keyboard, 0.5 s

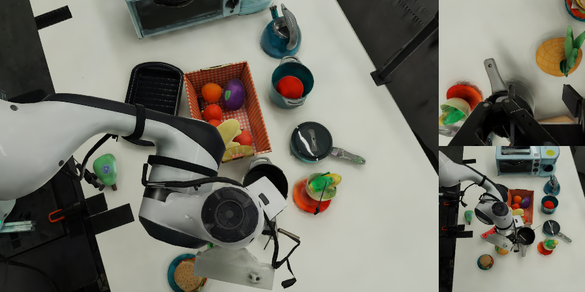R 46 793 67, 10 99 4, -98 9 17, 63. Camera 963, 0 95 30, 100 0 0

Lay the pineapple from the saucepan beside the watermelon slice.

> d40 f15 w8 k1 q9 j2 x7
